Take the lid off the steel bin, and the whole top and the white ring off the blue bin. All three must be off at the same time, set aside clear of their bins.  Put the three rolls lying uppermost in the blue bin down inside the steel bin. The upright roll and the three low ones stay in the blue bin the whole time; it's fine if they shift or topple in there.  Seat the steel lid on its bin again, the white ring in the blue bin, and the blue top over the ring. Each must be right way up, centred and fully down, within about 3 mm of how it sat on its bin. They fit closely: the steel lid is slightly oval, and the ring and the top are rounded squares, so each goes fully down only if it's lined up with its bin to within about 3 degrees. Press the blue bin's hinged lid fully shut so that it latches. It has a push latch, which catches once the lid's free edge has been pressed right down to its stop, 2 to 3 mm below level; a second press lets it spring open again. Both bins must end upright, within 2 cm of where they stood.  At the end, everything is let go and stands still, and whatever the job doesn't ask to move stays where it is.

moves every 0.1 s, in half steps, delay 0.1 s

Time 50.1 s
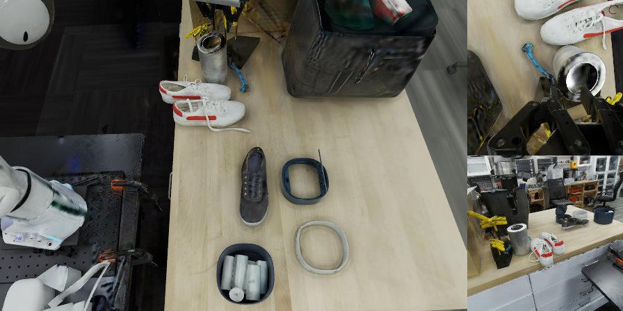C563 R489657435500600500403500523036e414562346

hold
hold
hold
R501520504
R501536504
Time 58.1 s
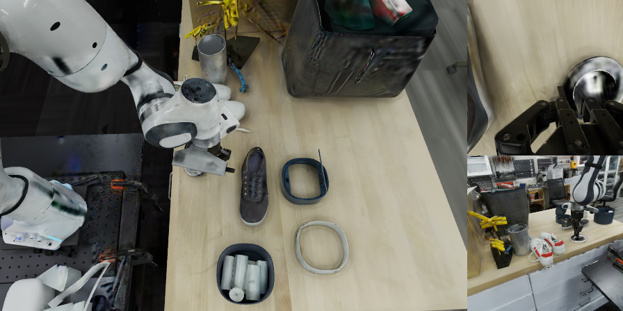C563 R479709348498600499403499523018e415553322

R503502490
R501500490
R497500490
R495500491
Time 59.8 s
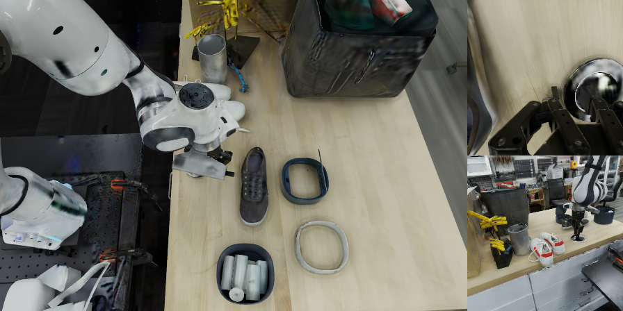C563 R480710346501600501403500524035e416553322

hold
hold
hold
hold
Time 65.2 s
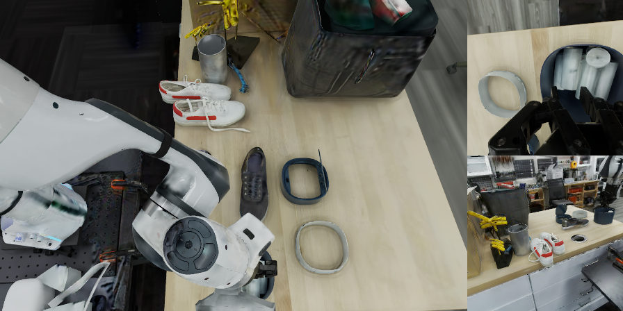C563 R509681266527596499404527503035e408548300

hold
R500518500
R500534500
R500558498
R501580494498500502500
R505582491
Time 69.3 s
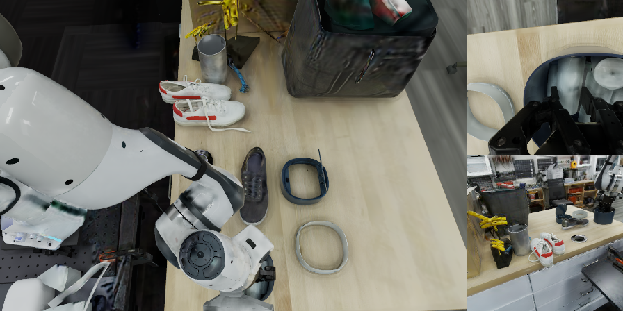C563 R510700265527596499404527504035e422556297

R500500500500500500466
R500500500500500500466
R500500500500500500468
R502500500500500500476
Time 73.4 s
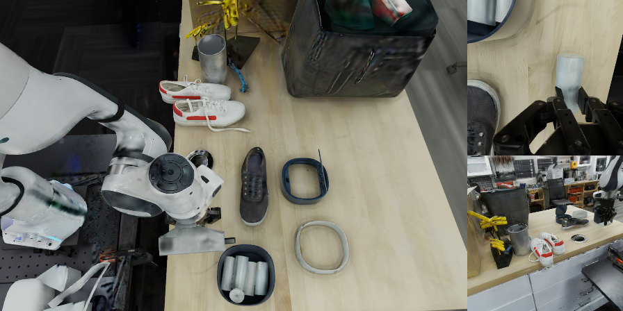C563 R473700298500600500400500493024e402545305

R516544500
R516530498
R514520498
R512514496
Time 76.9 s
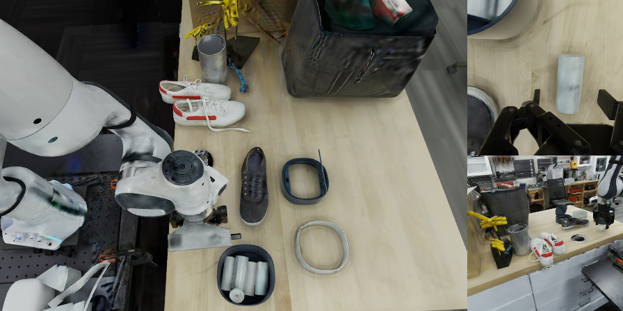C563 R476706298500600491400499490078e410548307

R495470507459504496500
R498478502457504494500
R504486499455504494500
R510494499455504494500
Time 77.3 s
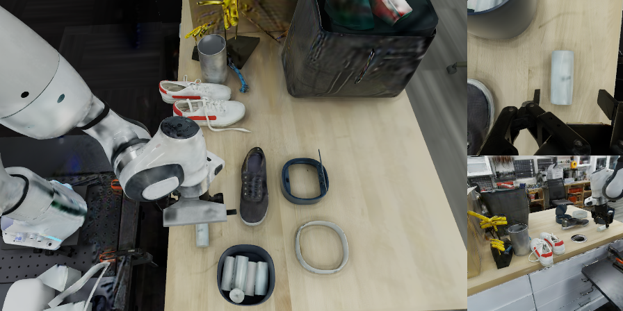C563 R474702300501595470400498491078e406547311

R512498498455504494500
R516504498455502494500
R516510498453500495500
R516516498453500495500
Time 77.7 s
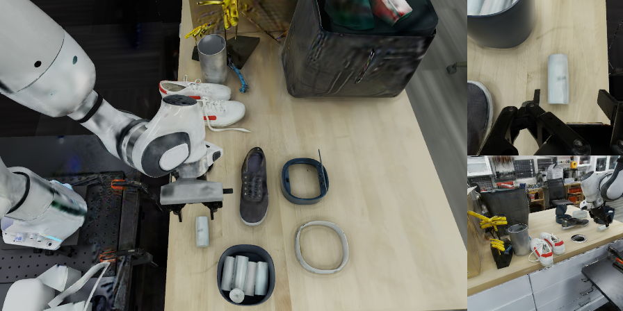C563 R473699301502587450400498492078e406547316

R516522502451500495500
R517528506449500495500
R519534507447498496500
R519540507447498496500
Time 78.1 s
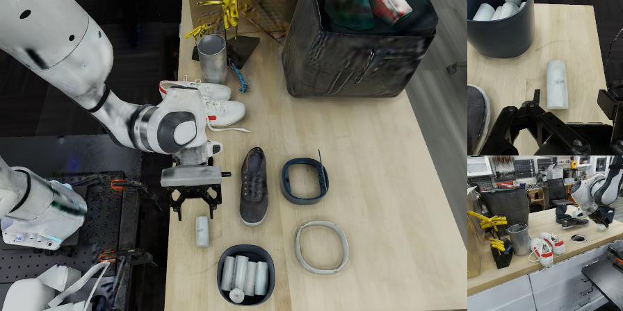C563 R472699301503573431400498494078e410551326

R519544507447498496500
R519550503455498494500
R518556501463498495500
R514548500475500498500
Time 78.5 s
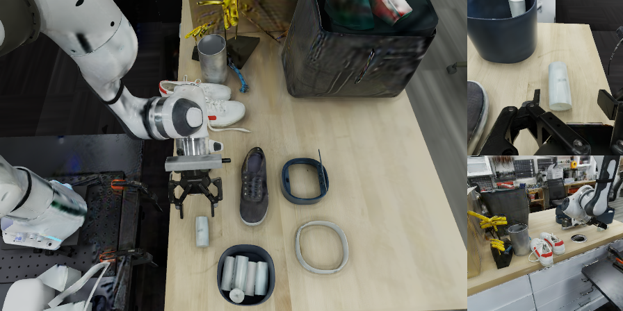C563 R473702302505555416400498493078e416560339

R512536498486502498500
R510524499492502499500
R506518501
R502514502
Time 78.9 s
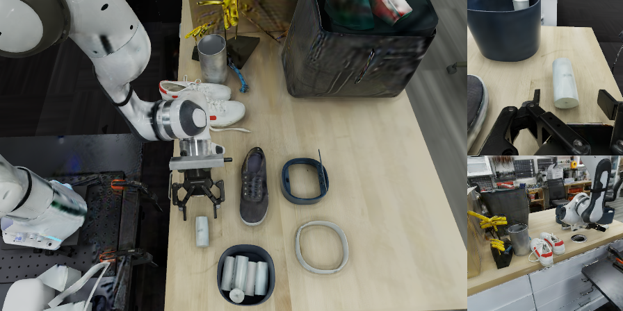C563 R475706301506548412400498492078e420566345

R500516502
R498516500
R498514500
R500508502
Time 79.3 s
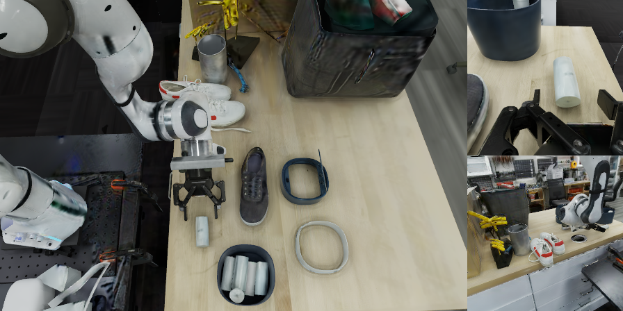C563 R475707301506547412400498493078e421567346

hold
hold
hold
R498496500
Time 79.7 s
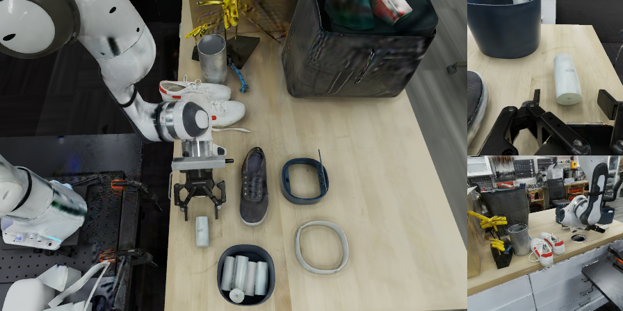C563 R475708302505547412400498493078e421568347

R498496500
R498496500
R498496500
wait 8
R496500499
R495500497
hold
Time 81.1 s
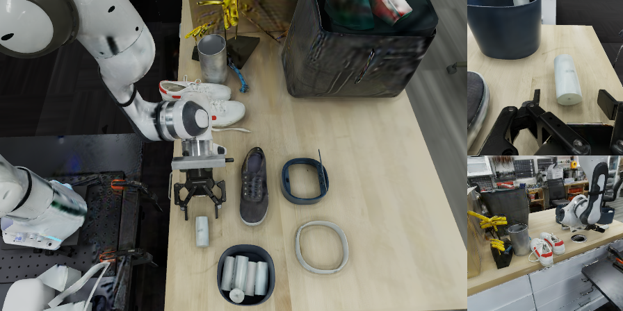C563 R475707302505547412400499493078e421568347

hold
hold
hold
hold
R502502500500500500460
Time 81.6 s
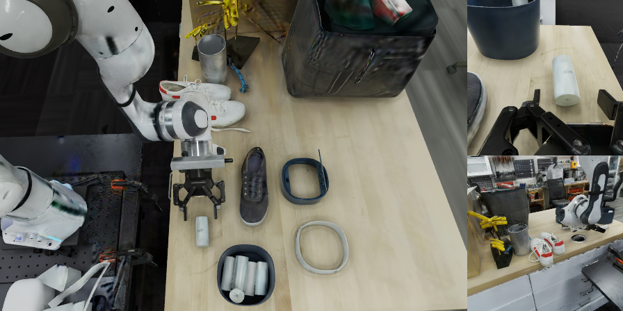C563 R475707302505547412400498493078e421568346

R502502500500500500460
R502502500500500500460
R502502500500500500460
R502502500500500500460
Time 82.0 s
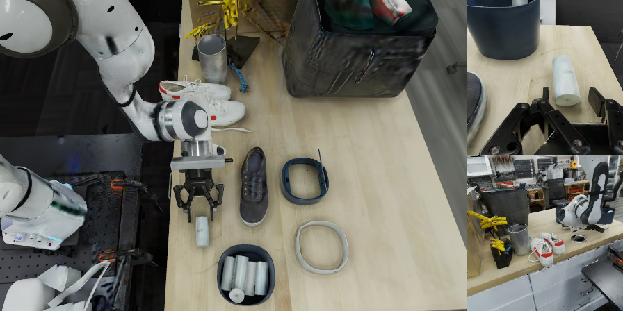C563 R475707302505547412400498493053e421568346

R502502500500500500460
R502502500500500500461
R502502500500500500470
R502502500500500500476
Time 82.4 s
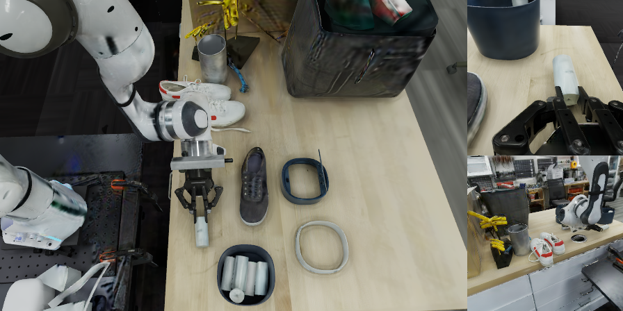C563 R475707302505547412400498493024e421568346

R502502500500500500476
R502502500500500500476
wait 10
R502490502
R505478503502500500490
R501452510512508500490
R498428516520516501490
R495386535536532501490
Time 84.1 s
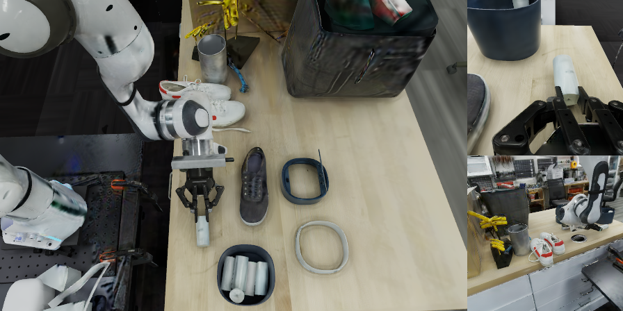C563 R476706303504549413400499495024e420566345

R491352548548542499490
R491338576556552496490
R490338600561556491490
R490352625559560487490
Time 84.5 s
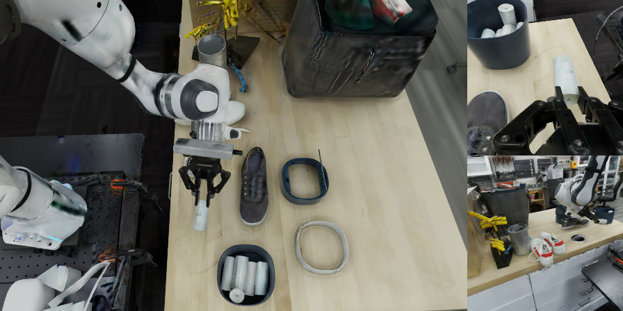C563 R477689311487567427402501518024e412554332

R490368639555560486490
R491380647550560483490
R493388649545562477490
R494398650541562474490
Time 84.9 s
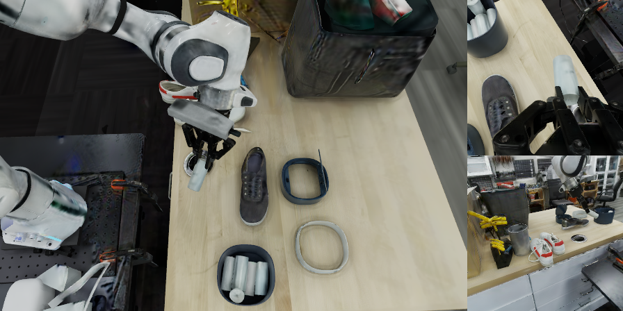C563 R478670332476587457412500548024e401546321

R494404652538560472490
R495416658534556471490
R498430666532552467490
R499452674526546468490
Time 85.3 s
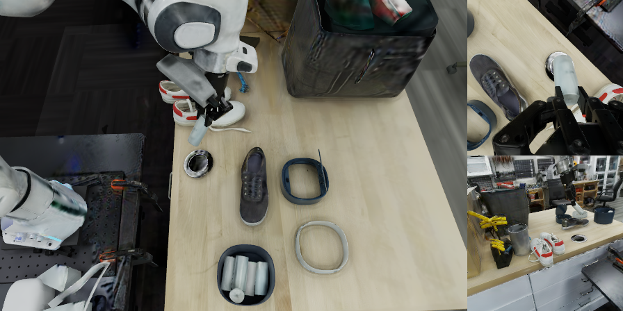C563 R480656356481597483431500572024e394544316

R498468678522542469490
R500484682520536471490
R502496682518532471490
R506504683516530471490
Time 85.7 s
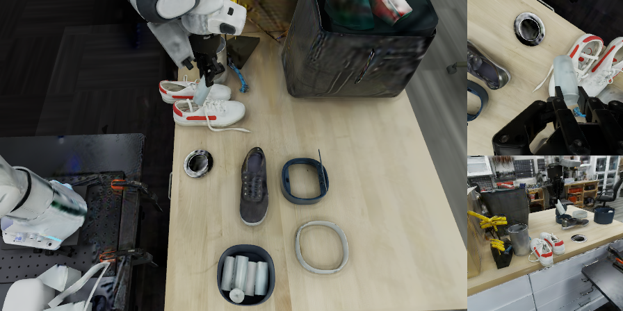C563 R481651383497600498448500585024e391543317

R510510682514530472490
R515512684510528472490
R518512683508528471490
R520512677506526471490
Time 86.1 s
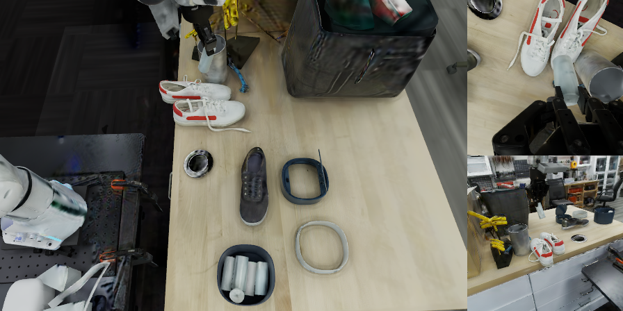C563 R481650410512599507461499592024e394545325

R521512671506524471490
R518510639505520477490
R518510609503516481490
R516506566500510488490
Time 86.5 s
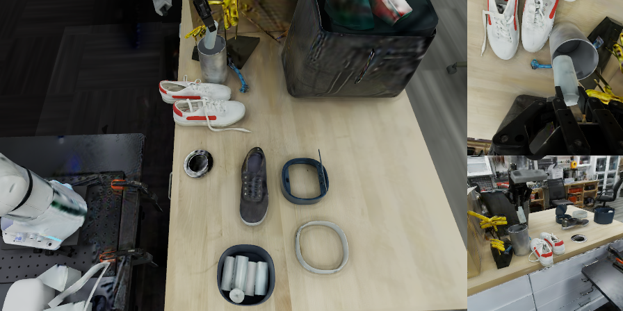C563 R483651432526596508472499596024e398550336

R513504536499504492490
R509502519
R505500509
R503500506
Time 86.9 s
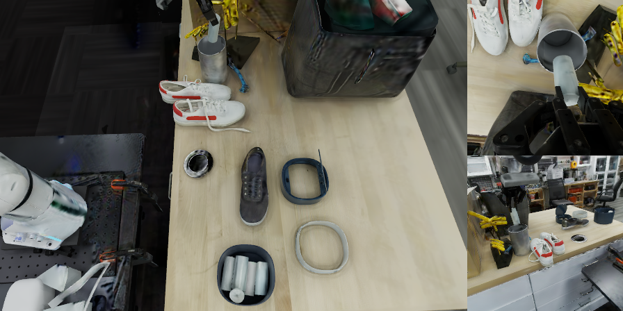C563 R484652438529595508475499597024e399552340

R503502504
R501504504
R499504504
R497502505
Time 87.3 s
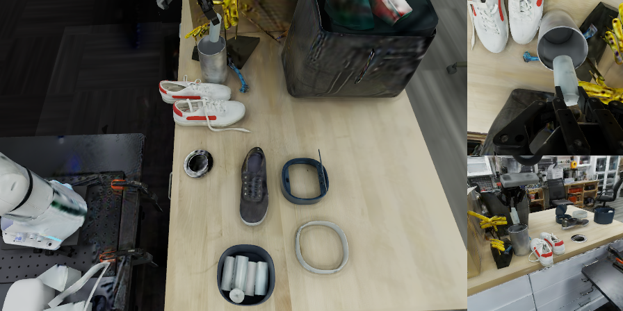C563 R485652439530595508475500597024e400552340

R496500503
hold
hold
R499500496
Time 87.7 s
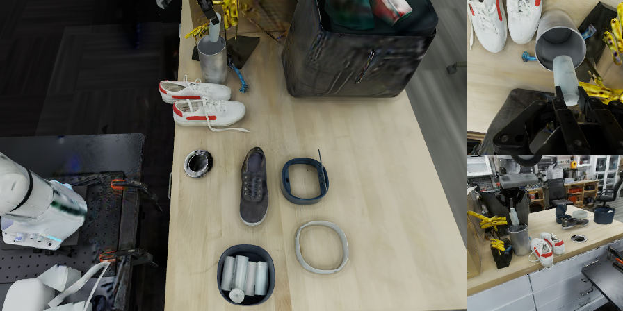C563 R485652439531595508475500597024e400553341

R499500496
R499500496
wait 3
R498516498500506498490
R495532497502510498490
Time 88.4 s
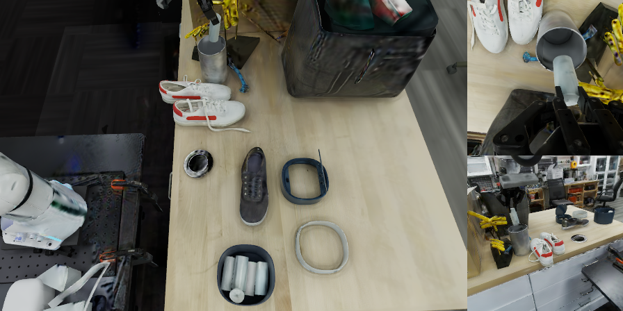C563 R485652439530595507475501597024e400553341

R491558495501516496490
R489578495501518494490
R494586499503520492490
R500586502505520491490
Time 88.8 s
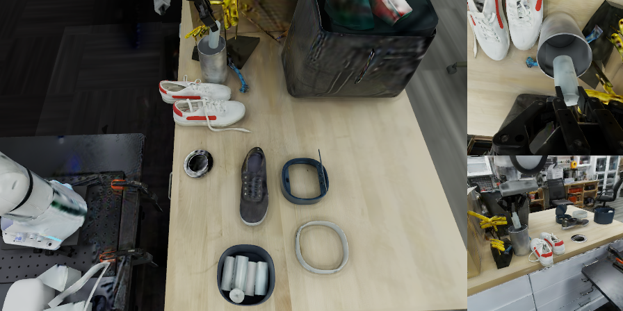C563 R484659438533594503483503599024e400554343

R508580503505518491490
R513576504505516493490
R513564504505512495490
R511552506505508495490
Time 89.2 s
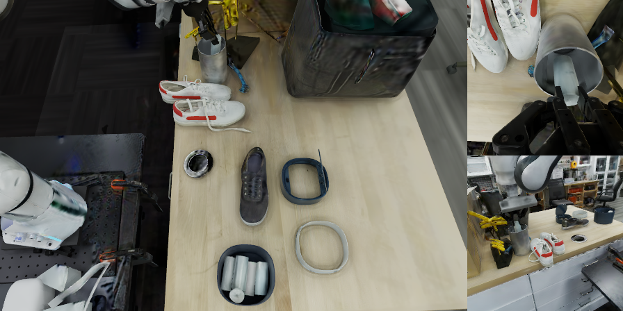C563 R484671438536593499494503600024e402558349

R507542509505504495490
R505536509506500497490
R503536510506498497490
R505536509
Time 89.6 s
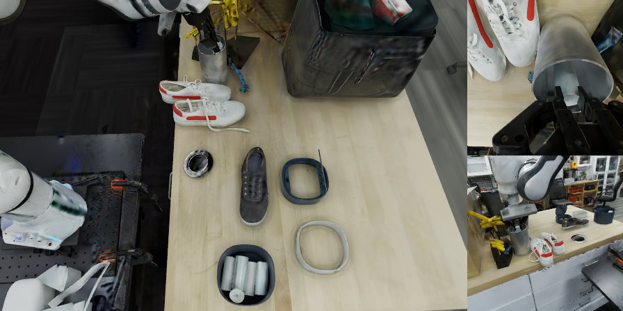C563 R485678437537593499497503600024e403561352

R505526507
R503516508
R503508508
R501502508
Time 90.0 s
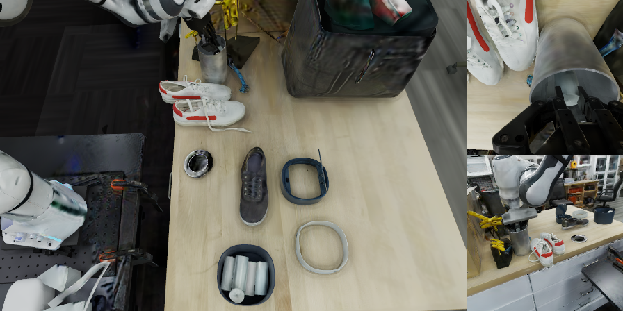C563 R485681437537593499496503600024e404562353

R503502508
R501502504
R500504502
R498504498
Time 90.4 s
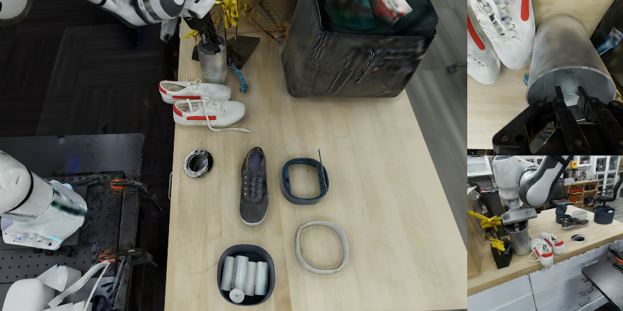C563 R486681439538593501496501600024e404562353

R497502496
R497502496
R497500496
R497498496
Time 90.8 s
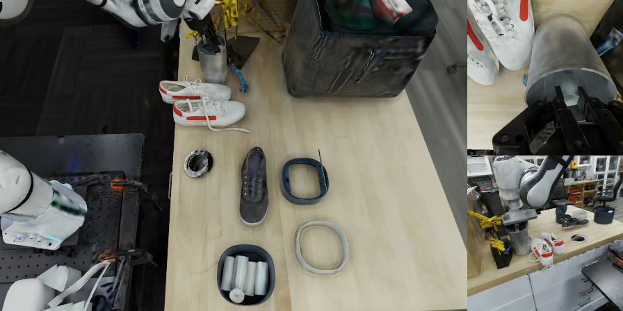C563 R486682439538593501496501600024e404562354

R497498496
R497498496
R497498496
R497498496
R497498496
R497498496
R497498496
R497498496
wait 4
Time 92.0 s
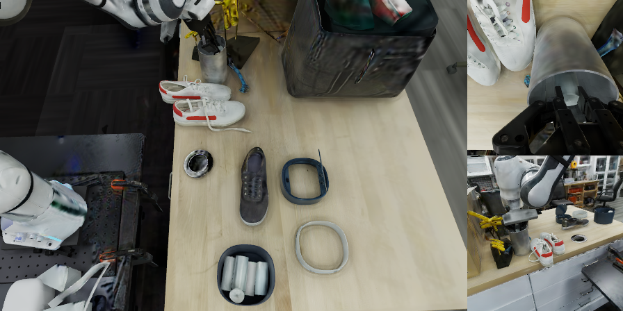C563 R485682438538593501496501600024e404562353

hold
R500498502500500500514
R500498502500500500511
R500498502500500500511
hold
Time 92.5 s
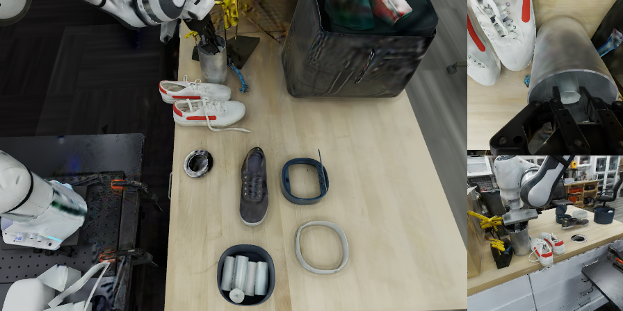C563 R485681438538593501496501600033e404562353

hold
hold
hold
hold
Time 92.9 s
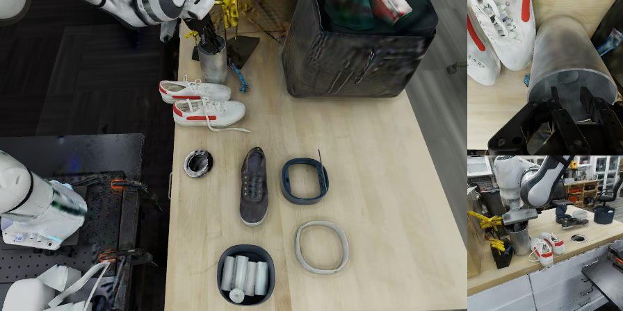C563 R485681438538593501496501600035e404562353

hold
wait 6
R500490502
R500478502
R500452502
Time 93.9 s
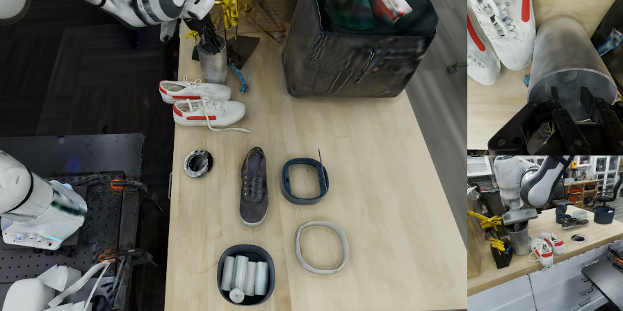C563 R485681438538593501496500600035e404562353

R500432500
R497402496
R497382494
R496398474501494504493
